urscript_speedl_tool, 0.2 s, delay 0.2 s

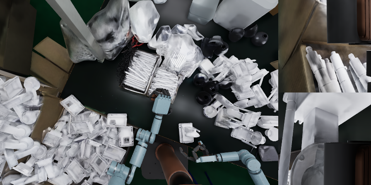R 358 1012 -273, -14 51 85, 98 19 4, 117, tips -77 -52 121, -112 -184 108, -87 -195 105, -14 -81 61, 5 -92 53. L 125 989 52, -46 83 32, -3 -37 93, 23, tips -73 82 101, -71 113 107, -48 123 106, -12 82 61, 8 92 54. Camera 1082, 0 100 7, 100 0 0

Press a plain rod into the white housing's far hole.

speedl(in_tool([0.000, 0.000, 0.000, 0.00, 0.00, 0.00]), a=5) # right
rq_move(46) # right
set_thumb([0.000, 0.000, 0.000]) # right
set_index([0.000, 0.000, 0.000]) # right
set_middle([0.000, 0.000, 0.000]) # right
set_ring([0.000, 0.000, 0.000]) # right
set_little([0.000, 0.000, 0.000]) # right
speedl(in_tool([-0.010, -0.002, 0.006, 0.01, 0.01, 0.02]), a=5) # left
rq_move(210) # left
set_thumb([0.000, 0.000, 0.000]) # left
set_index([0.000, 0.000, 0.000]) # left
set_middle([0.000, 0.000, 0.000]) # left
set_ring([0.000, 0.000, 0.000]) # left
set_little([0.000, 0.000, 0.000]) # left
